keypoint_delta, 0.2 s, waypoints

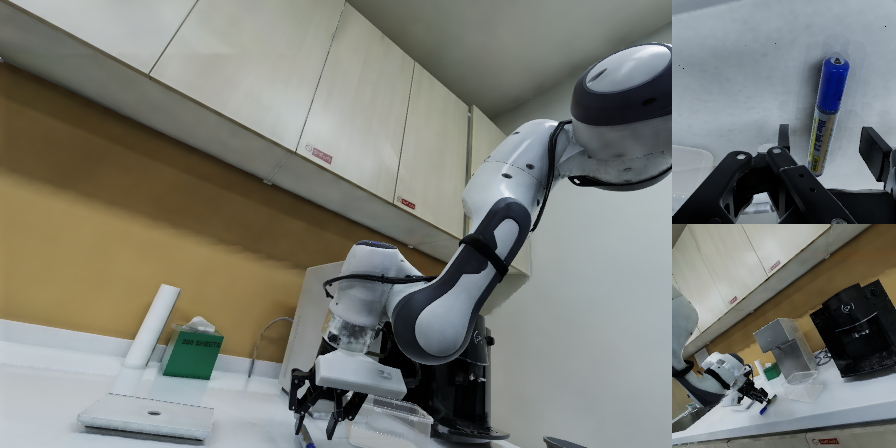R -2 166 570, -12 91 39, -95 0 -30, 56. Camera 201, -8 -36 93, 98 -22 0

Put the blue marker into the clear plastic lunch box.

R496510505503500501494500498
